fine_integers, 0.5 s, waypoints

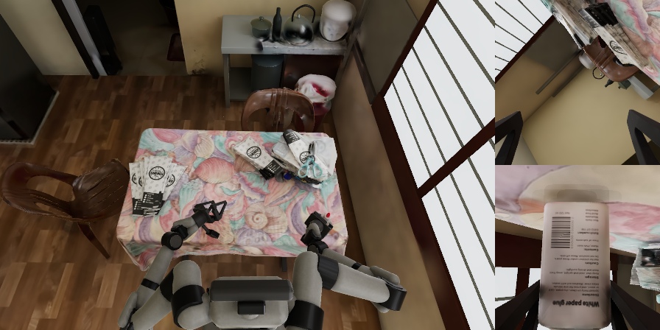R 387 -359 78, 53 -61 -59, 74 67 -3, 55. L 414 114 203, 73 -66 -19, 35 60 -72, 89. Camera -117 24 1318, 54 -3 -84, -1 -100 2
38718,-35890,7836,9006,20612,-4887,5450,41380,11388,20335,-769,19080,-11019,8929

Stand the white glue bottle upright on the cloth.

39381,-36113,7825,8988,20354,-4874,4236,41378,10066,20346,-469,19045,-10764,8900
